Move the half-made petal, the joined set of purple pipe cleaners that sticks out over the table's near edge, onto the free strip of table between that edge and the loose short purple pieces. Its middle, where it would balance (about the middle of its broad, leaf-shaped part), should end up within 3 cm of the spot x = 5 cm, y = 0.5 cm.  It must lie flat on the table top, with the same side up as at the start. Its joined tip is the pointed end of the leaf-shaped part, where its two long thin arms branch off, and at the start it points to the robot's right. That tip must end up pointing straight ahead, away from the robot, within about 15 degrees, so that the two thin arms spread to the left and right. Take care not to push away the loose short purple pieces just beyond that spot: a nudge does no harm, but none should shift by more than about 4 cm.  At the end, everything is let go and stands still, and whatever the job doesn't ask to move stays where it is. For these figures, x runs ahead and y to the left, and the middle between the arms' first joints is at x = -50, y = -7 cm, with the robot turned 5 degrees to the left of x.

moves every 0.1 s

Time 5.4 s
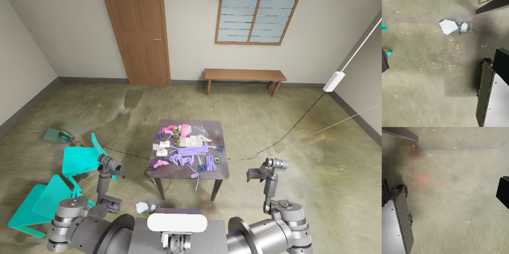C548 R631805381501600503600499498096e636789328 L361803385500600505600500499096e356790332

R497501502500498500500e497500501
R487505507499494501500e490500504
R473510514498488503500e481500508
R459514520497482504500e471499512
R447515523497477505500e463497514
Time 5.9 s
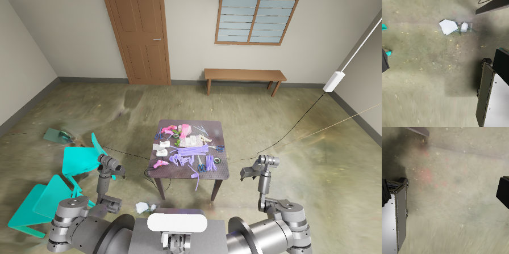C548 R617810388496600500598504521096e626788331 L361803385500600505600500499096e356790332

R435516525498473505500e456495516
R425516526498469505500e451491517
R418514523498465504500e448487517
R412510520500463503500e446484516
R408507516501461502500e444480514
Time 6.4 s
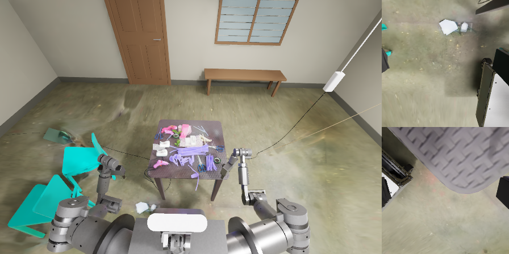C548 R574818401492599493564511576096e600782340 L361803385500600505600500499096e356790332

R409504511502460500500e444476512
R414500507503461499500e448474509
R420498502503462498500e451473507
R429495500505465497500e456473504
R438494497505468496500e461475501
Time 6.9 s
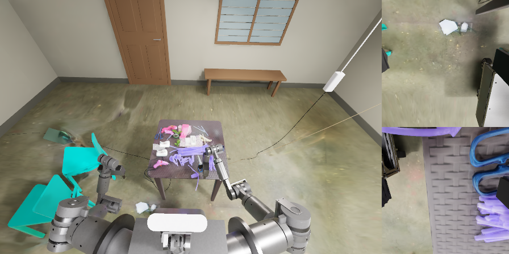C548 R531818404500600496497504600096e574769344 L361803385500600505600500499096e356790332

R449495496504472495500e466476500
R461495496503477496500e473480499
R473495498503484497500e481485499
R484496499502491498500e489491500
R494498499500496499500e496496500
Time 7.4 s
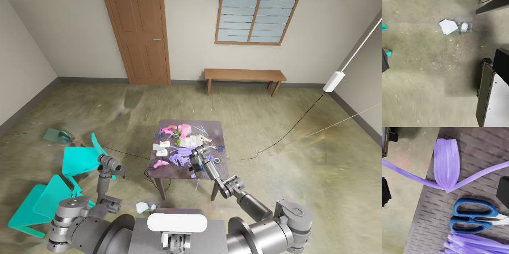C548 R516816403507600502466500594096e563761344 L361803385500600505600500499096e356790332

hold
hold
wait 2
R499506501500500500495
R499511501500500500495
R499512500500501500493
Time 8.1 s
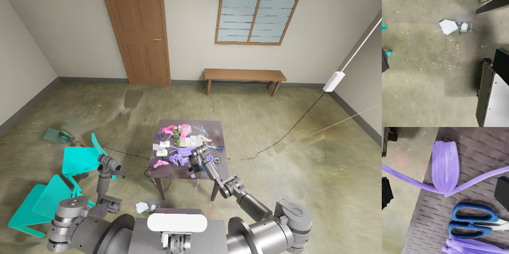C548 R515819404507600502465500594091e562760344 L361803385500600505600500499096e356790332

R499513500500501500493
R499513500500500500493
R499513500500500500493
R499507500500500500493
R500506500500500500493
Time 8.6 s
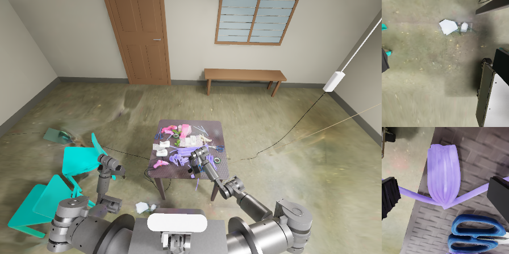C548 R514825404507600502466500594078e563761343 L361803385500600505600500499096e356790332

R500510500500500500493
R500508499500500500493
R500507499500500500493
R500508500500500500493
R500505500500500500493
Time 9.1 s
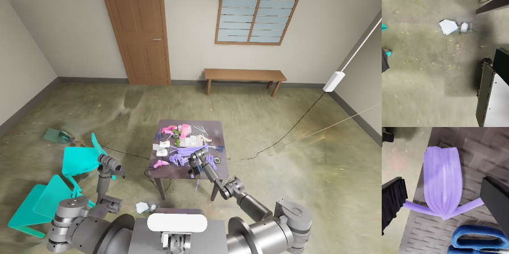C548 R514829404506600503465500594065e563762343 L361803385500600505600500499096e356790332

R500503500500500500493
R500503500500501500493
R500502500500501500493
R500501500499500500493
R501500499499500500493
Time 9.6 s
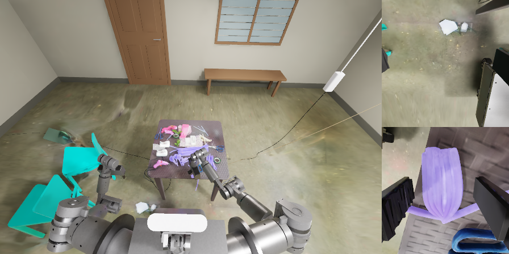C548 R514830404506600502466500594052e563762343 L361803385500600505600500499096e356790332

R500499500500500500493
R500500500500500500493
R500500500500500500493
R500500500500500500493
R500500500500500500493
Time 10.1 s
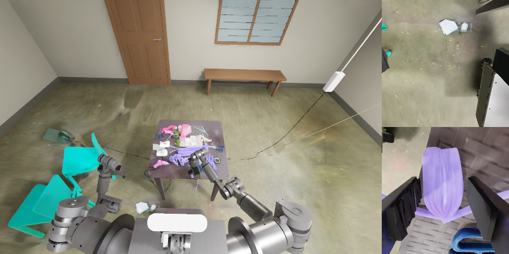C548 R514830404506600502466500594039e563762343 L361803385500600505600500499096e356790332

R500500500500500500493
R500500500500500500493
R500500500500500500493
R500500500500500500493
R500500500500500500493
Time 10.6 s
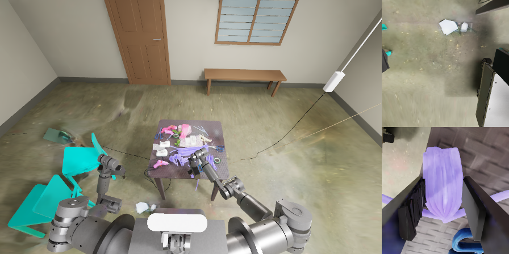C548 R514830404506600502466500594031e563762343 L361803385500600505600500499096e356790332

R500500500500500500495
R500500500500500500495
R500497500500500500507
R500493500
R500490500
